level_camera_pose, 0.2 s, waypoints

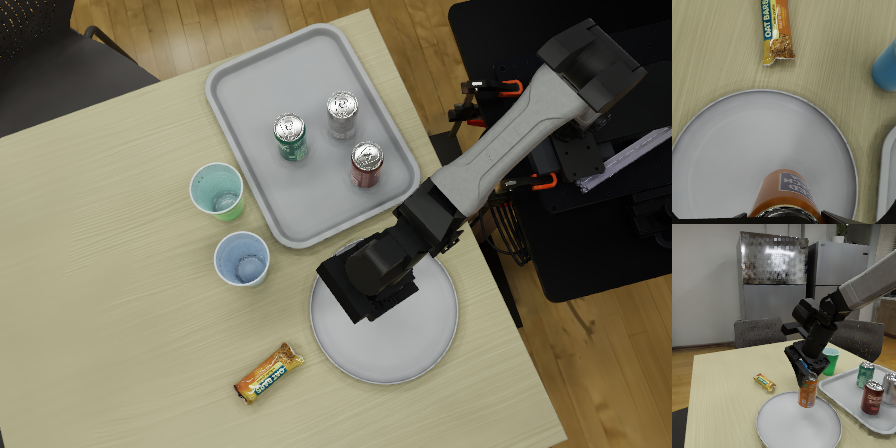R 58 964 158, -37 89 -28, -58 1 81, 54. Camera 1104, -1 97 25, 100 1 0
R515741290463589472442501581054

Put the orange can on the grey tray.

R504738307456587477455501589037
